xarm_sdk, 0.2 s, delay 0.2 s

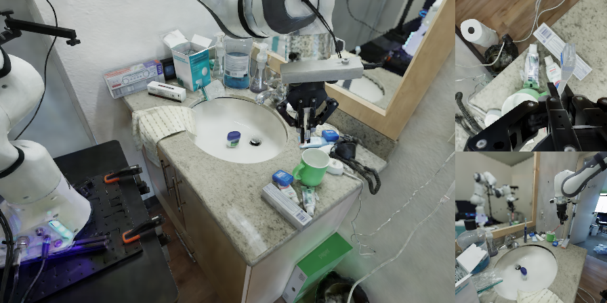R 564 -214 203, -4 -31 -95, -81 56 -15, 10. Camera 177 -518 597, 37 62 -70, 87 -50 1
arm.set_servo_cartesian([563.9, -213.6, 203.3, -171.0, -15.9, -127.1])
arm.set_gripper_position(92)

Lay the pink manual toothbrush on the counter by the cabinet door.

arm.set_servo_cartesian([486.1, -128.3, 163.8, -178.3, 3.0, -109.0])
arm.set_gripper_position(1)
